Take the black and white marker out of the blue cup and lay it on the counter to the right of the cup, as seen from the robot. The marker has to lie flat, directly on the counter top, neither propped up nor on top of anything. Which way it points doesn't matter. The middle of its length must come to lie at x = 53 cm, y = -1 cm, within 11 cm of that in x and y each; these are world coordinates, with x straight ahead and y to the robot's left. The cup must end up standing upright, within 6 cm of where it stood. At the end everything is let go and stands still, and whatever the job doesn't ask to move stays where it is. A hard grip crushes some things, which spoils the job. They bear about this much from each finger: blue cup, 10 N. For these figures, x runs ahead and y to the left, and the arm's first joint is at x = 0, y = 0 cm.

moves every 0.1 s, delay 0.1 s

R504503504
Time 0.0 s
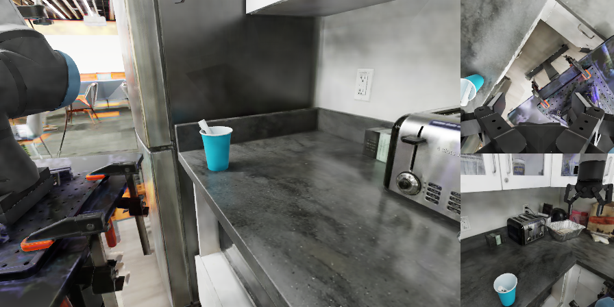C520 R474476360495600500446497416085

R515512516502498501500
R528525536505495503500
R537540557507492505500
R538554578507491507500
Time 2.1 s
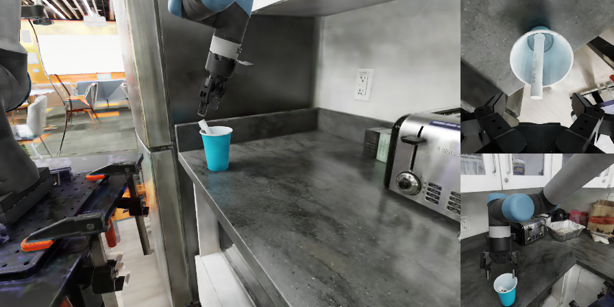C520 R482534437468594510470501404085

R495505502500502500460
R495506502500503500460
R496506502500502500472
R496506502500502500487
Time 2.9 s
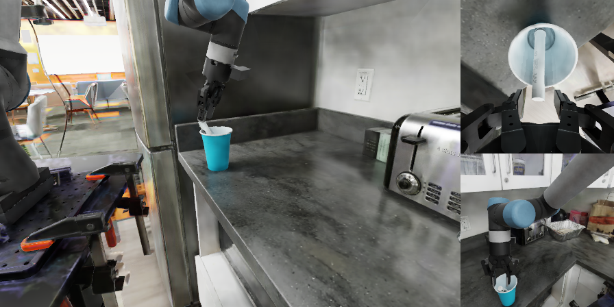C520 R480537438468594512467501406041

R497504501
R498504500500502500500
R498504500
R498504500
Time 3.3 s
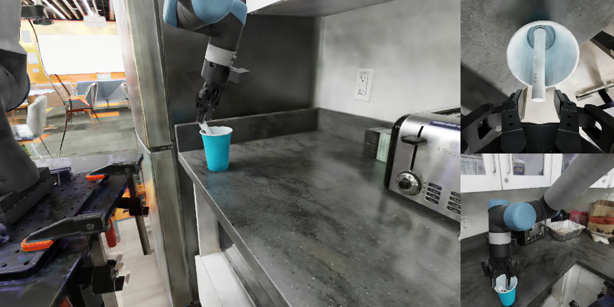C520 R479538438469594513465501407041

R498504500499501501500
R498504500
R498504500
R498503500500501500500
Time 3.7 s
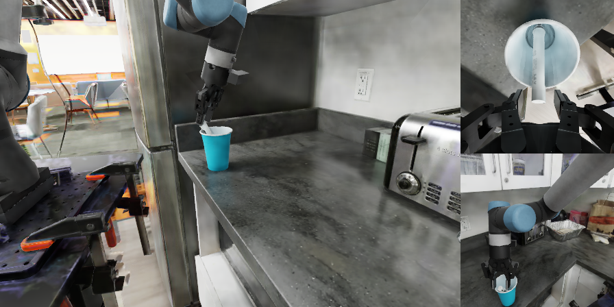C520 R479539438468594512463500407041

R498503500
R498504501
R498503501
R498504500500501500500
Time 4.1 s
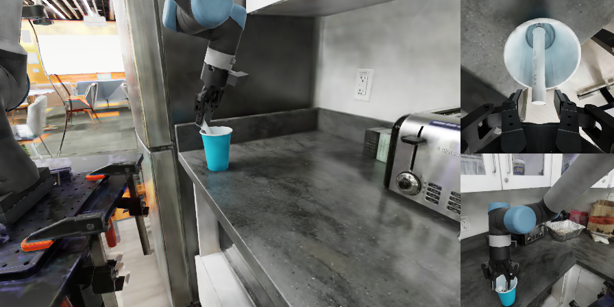C520 R479540439469594513463500407041

R498503500
R498503500
R498502500
R499502499
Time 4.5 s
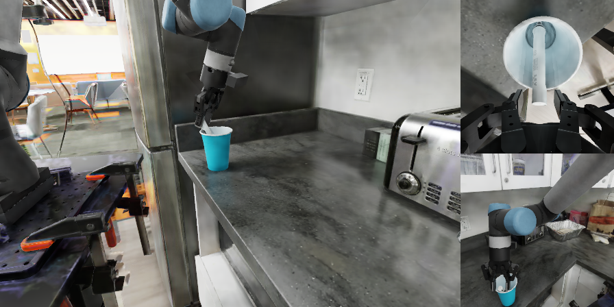C520 R478541439469594513462500408041

hold
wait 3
R500501500500501500460
R500500500500501500460
R500500500500501500461
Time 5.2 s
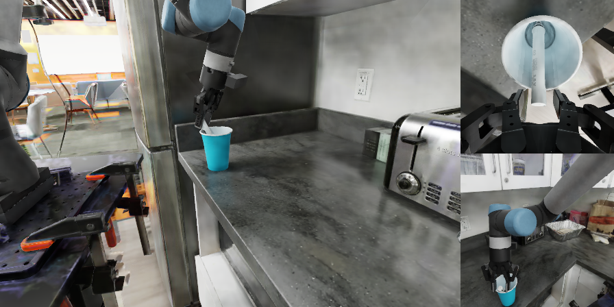C520 R478542439469594513461500408032

R500500500500500500475
R500500500500500500481
R500500500500500500481
R500500500500500500481
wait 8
R499488502499500498490
R493457508497500494490
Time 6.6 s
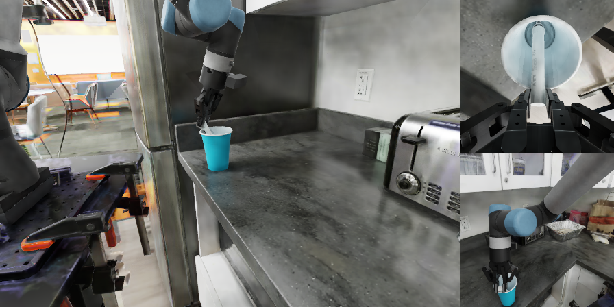C520 R478542439469594513461500408019

R483420513495499489490
R473396513494499486490
R468399508495500486490
R473426504497501490490
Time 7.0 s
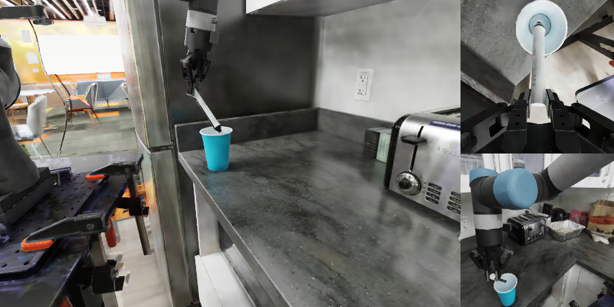C520 R471514442481598507462499408019

R486464502499500495490
R496489501
R500498501
R500498501
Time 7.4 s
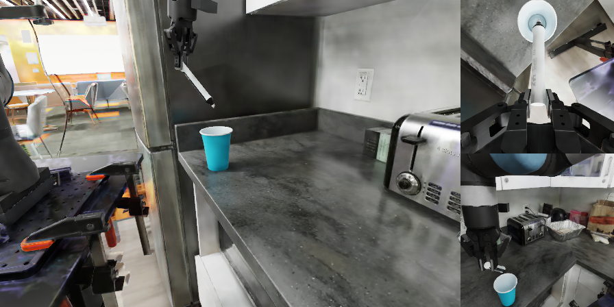C520 R466501443487599505461500408019

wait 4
R507504498499502499490
R524518490495508497490
R548538479489516494490
R568558464483523492490
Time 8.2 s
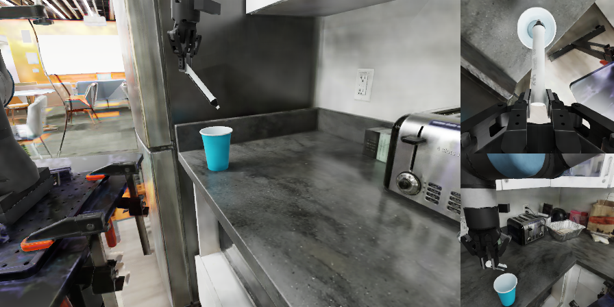C520 R471504441490599502456498410019

R580572451479529489490
R584581437476532486490
R582585427475534484490
R573585418475534482490
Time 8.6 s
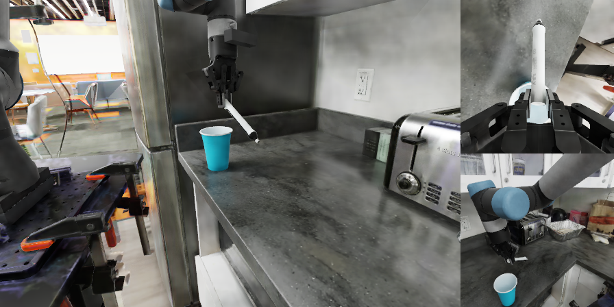C520 R500530422502597477426486434019

R560580416477533481490
R544570420479529482490
R530559429482525484490
R518544444486518487490
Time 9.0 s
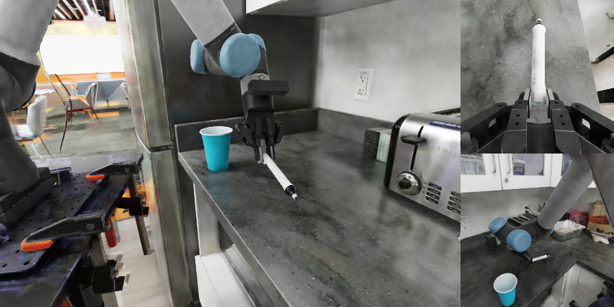C520 R521557393508585448404493473019

R509528464491511492490
R503513484496505497490
R500505495
R499502499
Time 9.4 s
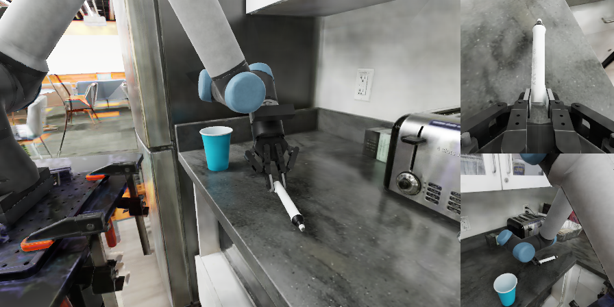C520 R525566381509578438401500486019

R499502499
R499502499
R499502499
R499501499
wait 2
R499502499
R499504499
R499505500
R500504500
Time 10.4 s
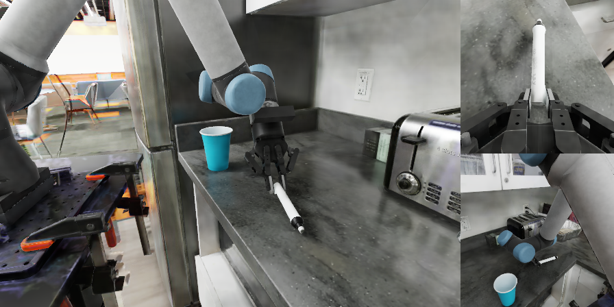C520 R525567381509578438401500486019

R500503500
R501503500
R500503500
R500503500
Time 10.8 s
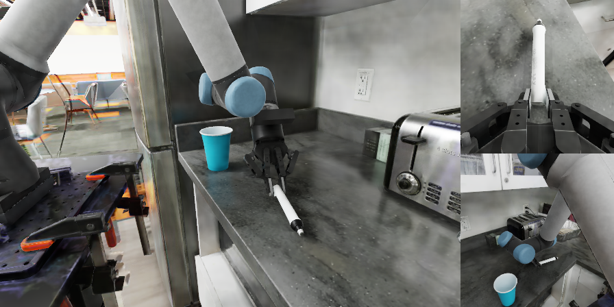C520 R525569381508578438401500487019

R500502501
R501503501
R501503501
R501503500
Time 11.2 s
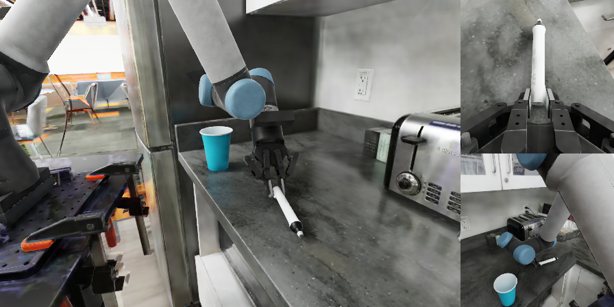C520 R524570381508578438401500487019

R501502500
R501502501
R500502501
hold
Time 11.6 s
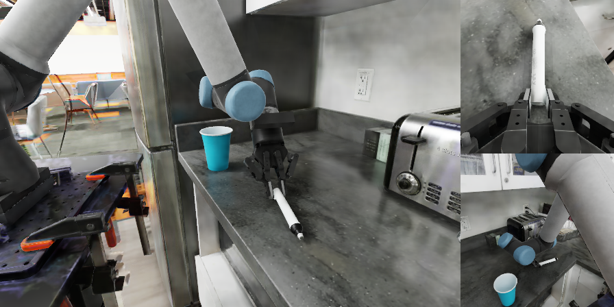C520 R525571381508578438401500487019

hold
hold
hold
R500500500500500500540
R500500500500500500540
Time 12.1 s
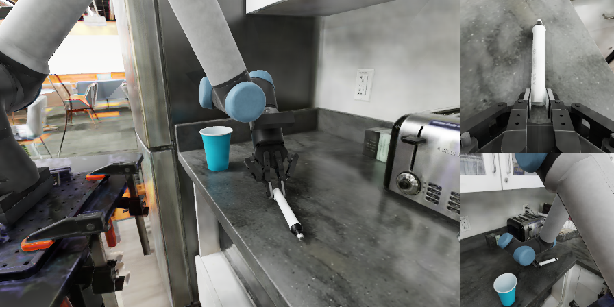C520 R525571381508578438401500487019

R500500500500500500540
R500499500500500500540
R500493501500500500540
R500487502500500500533
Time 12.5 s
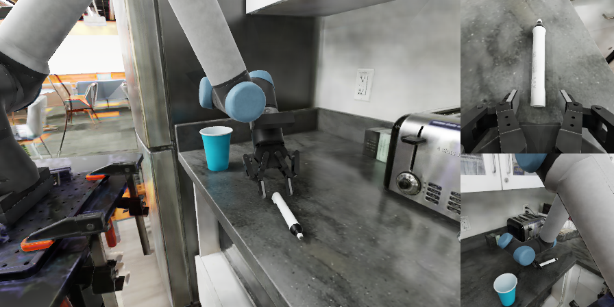C520 R525571381508578438401500487057

R500483503500500500522
R500483504500500500510
R500482504
R501481504
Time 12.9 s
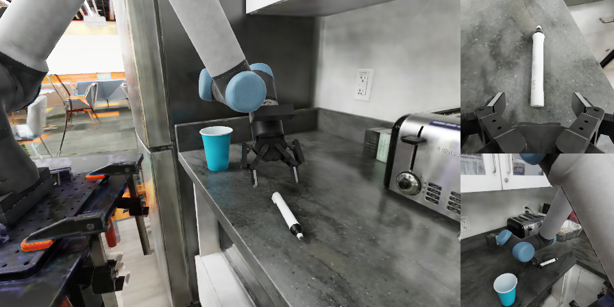C520 R524566382508578438401499487085

R501484503
R501484503
R501483503
R501481503
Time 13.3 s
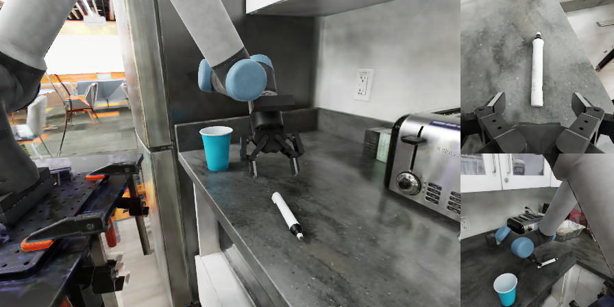C520 R524561382508578438401499487085

R501481504
R501481504
R501481504
R501481503
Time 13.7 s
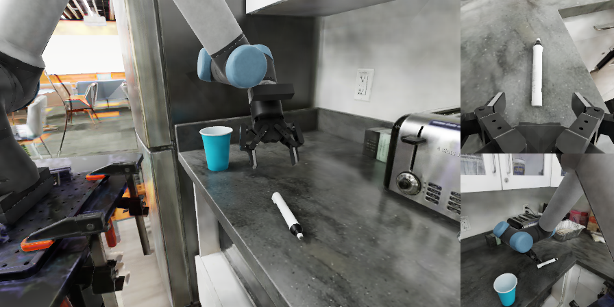C520 R524555384508578438401499487085

R501483503
R501489502
R501495502
R501497501
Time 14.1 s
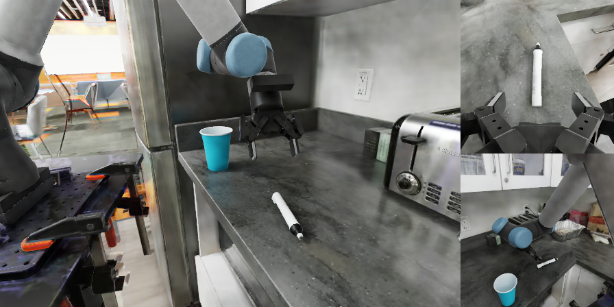C520 R524551384508578438401499487085

R501497501
R501497500
R501498500
hold
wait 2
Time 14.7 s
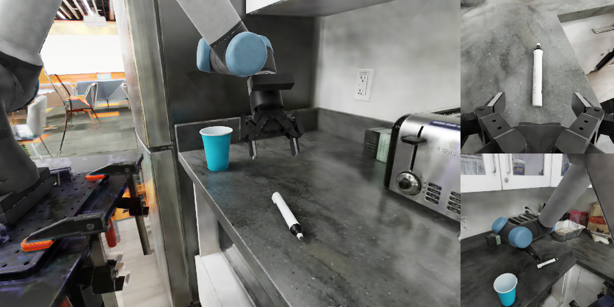C520 R524550384508578438401500487085

hold
hold
hold
hold
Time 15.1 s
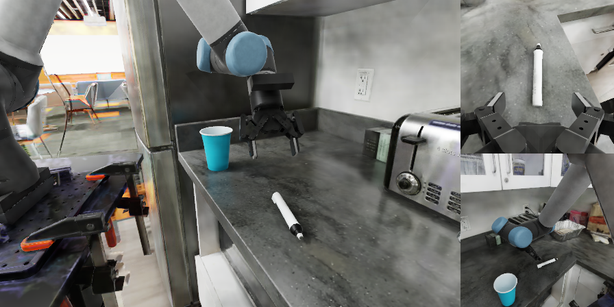C520 R524550384508578438401500487085

hold
hold
hold
hold
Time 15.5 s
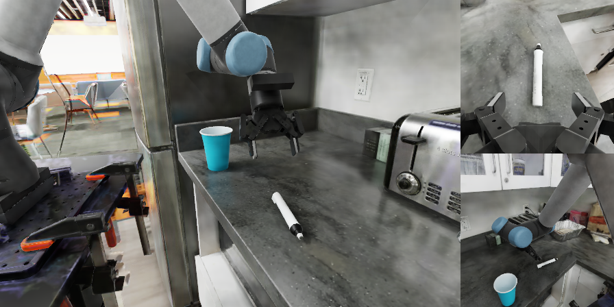C520 R524550384508578438401500487085

hold
hold
hold
hold
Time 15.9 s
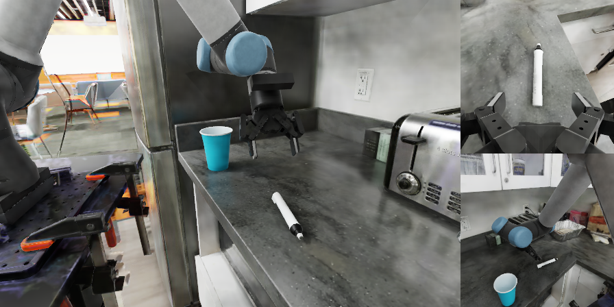C520 R524550384508578438401500487085

done
